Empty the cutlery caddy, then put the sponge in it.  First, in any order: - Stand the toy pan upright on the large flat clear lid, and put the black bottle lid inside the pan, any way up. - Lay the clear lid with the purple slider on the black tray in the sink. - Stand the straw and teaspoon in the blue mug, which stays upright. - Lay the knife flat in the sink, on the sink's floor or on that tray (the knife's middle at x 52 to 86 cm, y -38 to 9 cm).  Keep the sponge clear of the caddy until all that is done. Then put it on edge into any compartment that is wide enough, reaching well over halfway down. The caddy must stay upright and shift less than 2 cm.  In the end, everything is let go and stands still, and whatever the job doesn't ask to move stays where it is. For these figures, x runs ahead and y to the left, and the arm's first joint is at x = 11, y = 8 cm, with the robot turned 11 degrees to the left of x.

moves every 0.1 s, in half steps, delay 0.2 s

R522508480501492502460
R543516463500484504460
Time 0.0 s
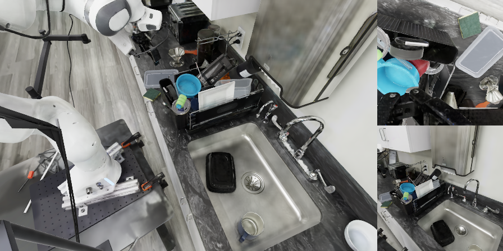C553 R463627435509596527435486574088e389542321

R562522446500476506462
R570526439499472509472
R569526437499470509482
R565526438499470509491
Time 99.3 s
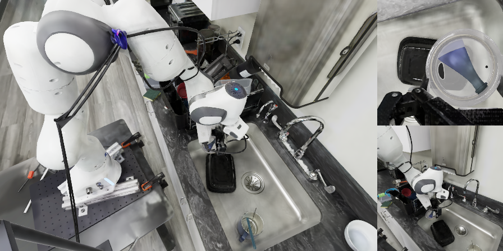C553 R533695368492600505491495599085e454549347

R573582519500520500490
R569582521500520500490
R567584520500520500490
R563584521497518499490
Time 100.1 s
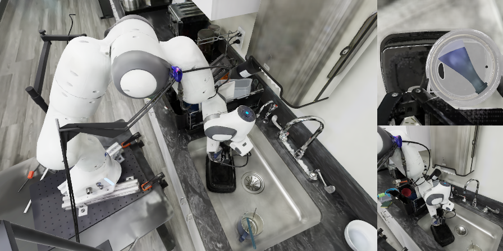C553 R542722370487599507509494599085e475567351

R542530513498502494490
R540524512497502493490
R538518512497502493490
R535514511497500493490
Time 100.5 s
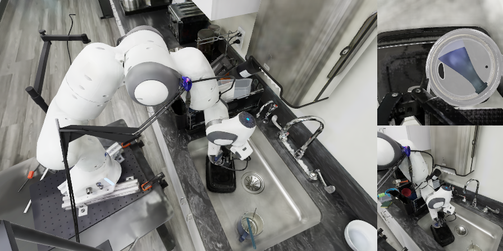C553 R543729370486599507511495599085e480573352

R535510511498500494490
R535508511498500494490
R535508511499500492490
R533506512499500492490
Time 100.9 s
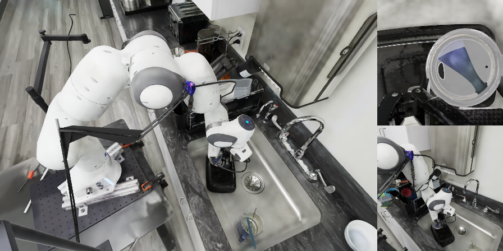C553 R544732371486599507512495599085e481576352

R532500510499500492490
R531494511498500494490
R531490511498498494490
R531488511498498494490
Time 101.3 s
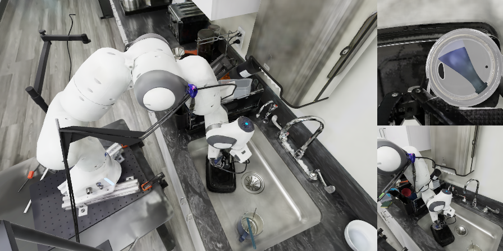C553 R544734371487599507512495599085e482578352

R531488511498498494490
R525490509
R515494505
R507498501
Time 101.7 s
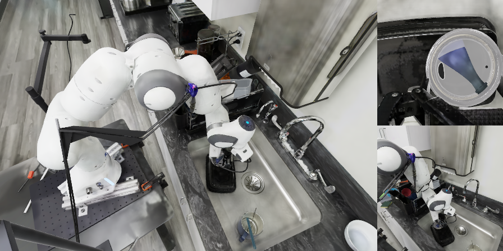C553 R547733372489599507511495599085e482578353

hold
R498500496
R497500497
R496500500
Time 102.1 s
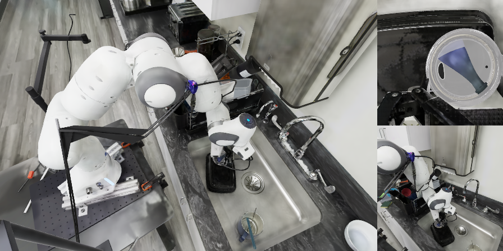C553 R548733372490599506511495599085e482578355

R496498500
R496498502
R496498502
R496498502
R496498502
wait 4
R500498500502500499514
hold
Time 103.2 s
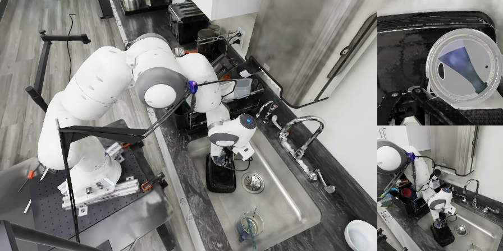C553 R548733372489599506511496599085e482578355

hold
hold
hold
hold
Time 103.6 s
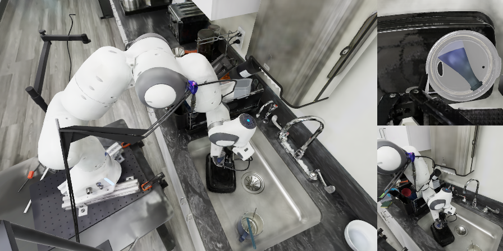C553 R548733372489599506511495599088e482578354

hold
hold
hold
hold
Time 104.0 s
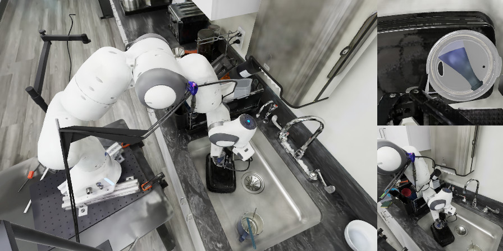C553 R548733372489599506512495599088e482578354

R511490500
R523482497
R517440495
R508400492
R477372486498490510500
R447358477496484517500
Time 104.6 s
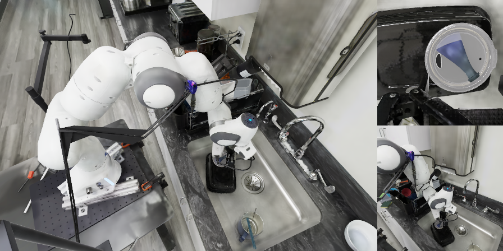C553 R551728372491599507512494599088e480575353

R421358466493478520500
R410364460491474521500
R404370456491474521500
R404374456491472521500
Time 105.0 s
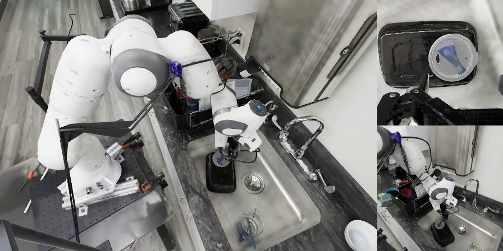C553 R545707371482598506505494600088e471563351

R405374455491472519500
R409374453491472519500
R409372453491474519500
R412372454491474519500
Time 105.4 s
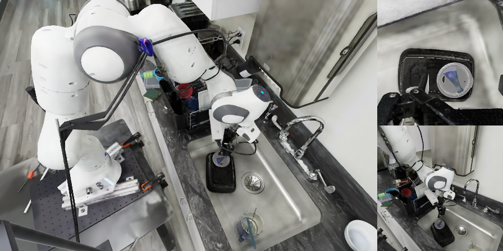C553 R532689367471596502493496600088e459552348

R414372454492474518500
R416374455492472518500
R417376457492472518500
R418376458492472516500
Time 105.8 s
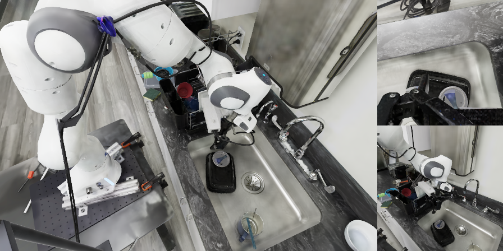C553 R520670363461592496482496598088e446544346

R413382478491472519500
R408388497491470519500
R414412523490470517500
R424434536489472515500
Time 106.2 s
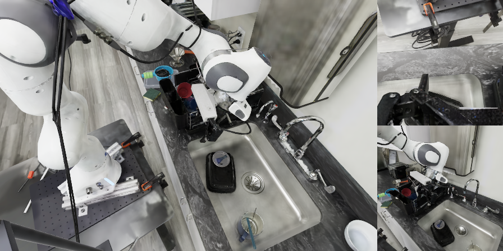C553 R507651360452587490471494595088e435540344

R435452542491474515500
R442468548491478515500
R449478554493480514500
R453480563492482512500
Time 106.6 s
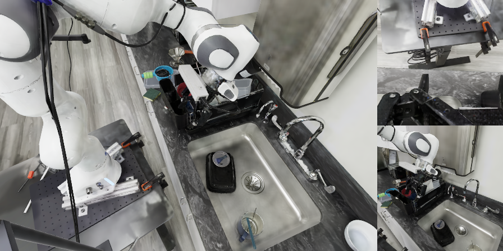C553 R495642368446582482459493591088e429538345

R456486570495484513500
R460488571494486511500
R470492562494490511500
R479494554493494509500
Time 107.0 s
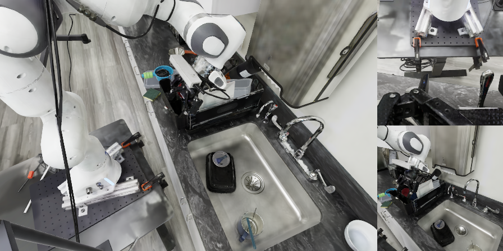C553 R485640379443578474449491585088e428538347

R491496541492498508500
R500508530492498508500
R503514523492498508500
R506520519492500506500
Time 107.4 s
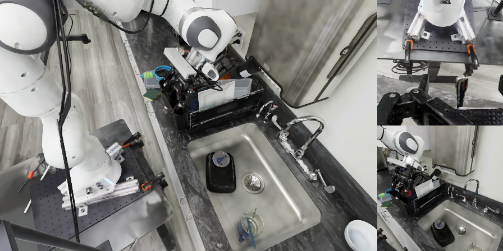C553 R482640384442576472446490583088e428539349

R508520518493500505500
R510518518493500505500
R510518518494500502500
R510518520494498502500
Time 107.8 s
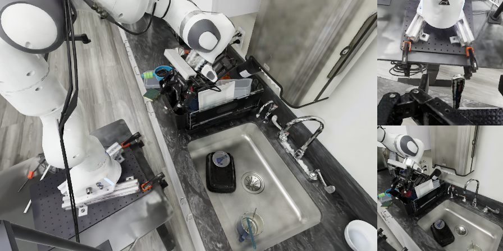C553 R480643385440574470445489582088e431539350

R511516517
R513512516
R517508515
R518506512
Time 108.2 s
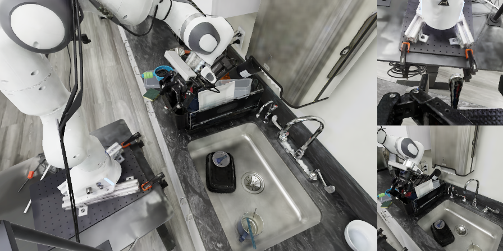C553 R479645386439573468444489582088e432540351

R518506512
R515506509
R511506506
R509504501
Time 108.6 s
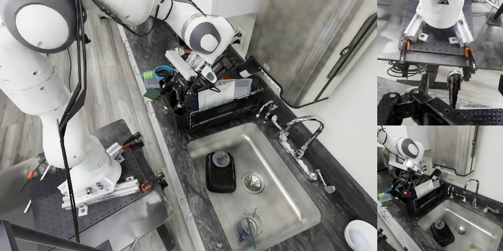C553 R481645387439573468444489582088e434540352

R506502498
R504500494
R501498493
R500498494
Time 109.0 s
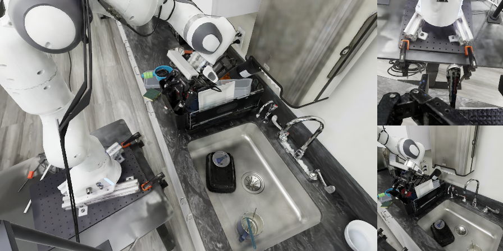C553 R482646388439573468444490583088e435541353

R498498496
R498498496
R498498496
R498498496
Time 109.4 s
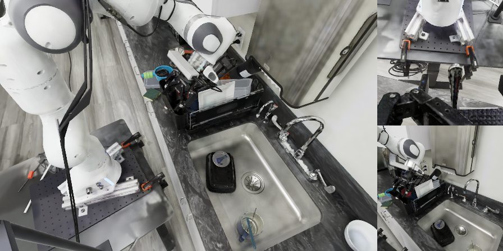C553 R482646388439573467444490582088e435541353

R497498499
R497498499
R497498499
R497498499
R497498499
R497498499
hold
hold
R497500497
R497500497
R497500497
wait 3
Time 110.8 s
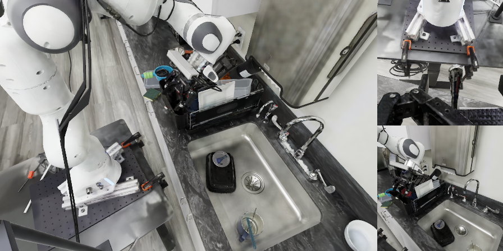C553 R482645387440573467444491582088e435541352

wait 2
R500516500503498503460
R500530500503498503460
R503540501506498504460
R506546504508496503464
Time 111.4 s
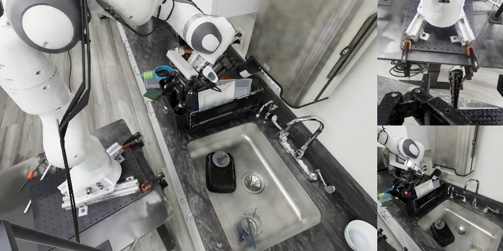C553 R481646387439572467444491582076e435541352

R509544505508496503474
R511542506508496503483
R511538506508498503492
R512536508507498501500
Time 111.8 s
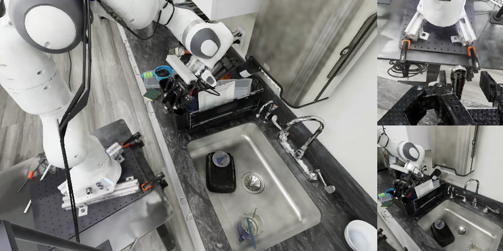C553 R480650386439572467443489582040e436541353

R512536508507498501500
R512532508507498501500
R511526506507498501500
R511522506507498501500
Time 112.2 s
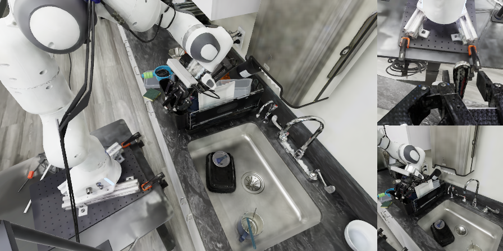C553 R480653386439572467443488581040e437541353

R512518508507498501500
R512516508507498501500
R510516509505500502500
R510516509
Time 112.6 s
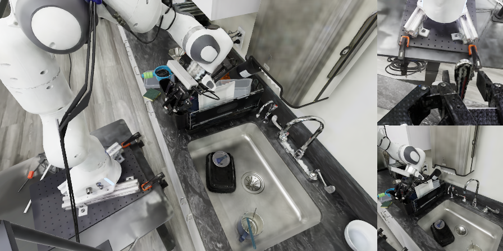C553 R480654386439572467442488581040e437542353

R509514507
R508510508
R505504507
R505498507
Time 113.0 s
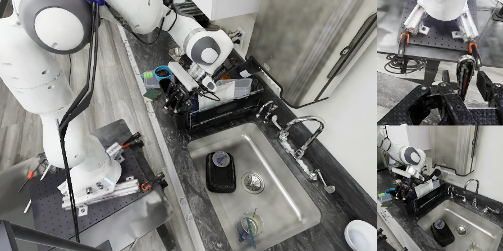C553 R481656386439572468442486580040e438542354

R503496507
R500496506
R499496503
R496498502
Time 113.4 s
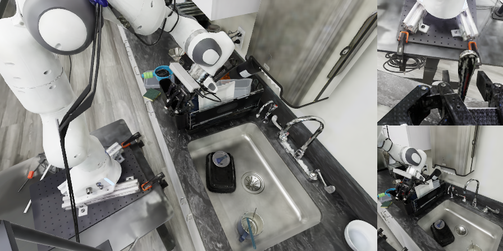C553 R482656387439573469442485580040e439542354

R497498499
R497498499
R497498499
R497498499
R497498499
R497498499
R497498499
R497498499
R497498499500500500460
R497498499500500500460
R497498499500500500463
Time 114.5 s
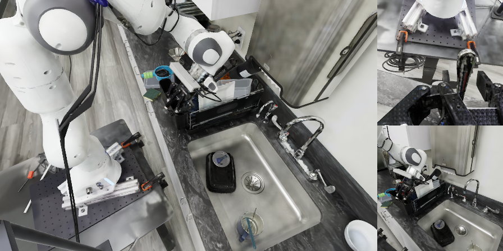C553 R482656387438573469443485581037e439542354

R497498499500500500472
R497498499500500500482
R497498499500500500483
R497498499500500500483
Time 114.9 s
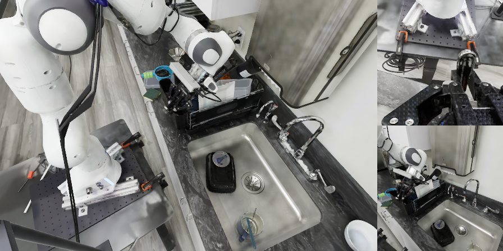C553 R482656387438572469443485580017e438542354

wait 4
R484460483
R471420467
R459386454
R454368446
R450366443504498494490
R449370439504498494490
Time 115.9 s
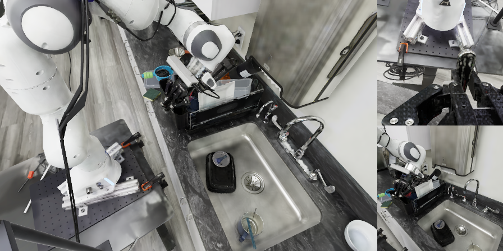C553 R478643383436570468443485581017e431540350

R474406426506500489490
R500442416508502484490
R521472405509502481490
R537494400509502479490
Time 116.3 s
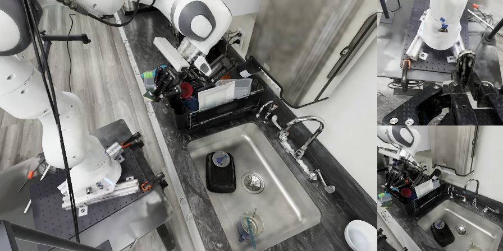C553 R473624373439574471444485581017e417537343

R546510403509500475490
R555520408508500473490
R561544427509498470490
R568562444509498470490
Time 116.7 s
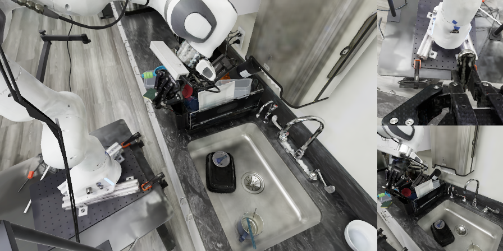C553 R478623360445580477445486583017e410536339

R568574456509498470490
R568582465508498473490
R568586472506498474490
R570588475506498474490
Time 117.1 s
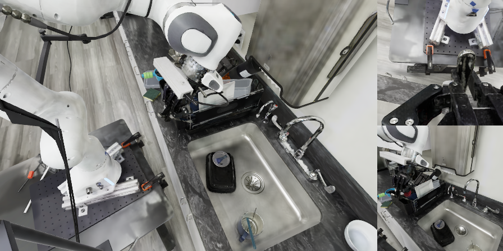C553 R486631355453586482446488583017e409537338

R572592476505498476490
R573594478505498476490
R573594478505498476490
R575592477505498476490
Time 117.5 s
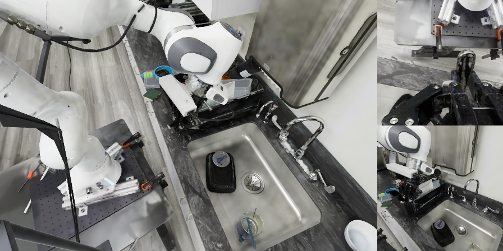C553 R495644353463592487447490584017e412536338

R575592477505498476490
R573590478505498476490
R573590478506498478490
R572590481506498478490
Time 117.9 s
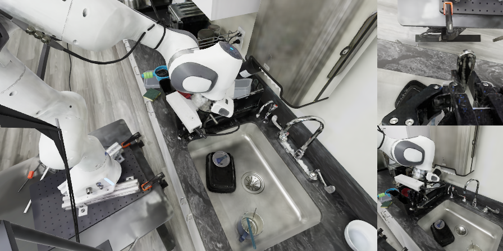C553 R504657351472596491448492585017e418537338

R573590483506498478490
R572592485508498477490
R573592487508498477490
R571592488510500476490
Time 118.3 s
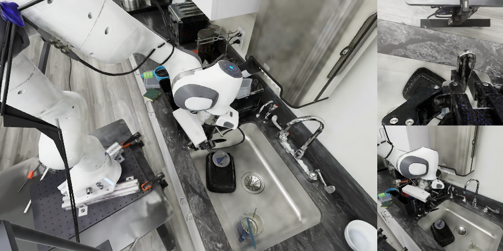C553 R511667349480598494448495585017e425538340

R571590488510500476490
R571590488510500476490
R571590488508500477490
R568592487508500477490
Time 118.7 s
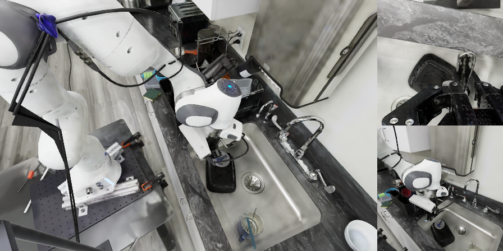C553 R520680348490599499449495586017e435540341

R566596486508500477490
R564596487507500475490
R554600488505500476490
R546602492505498476490
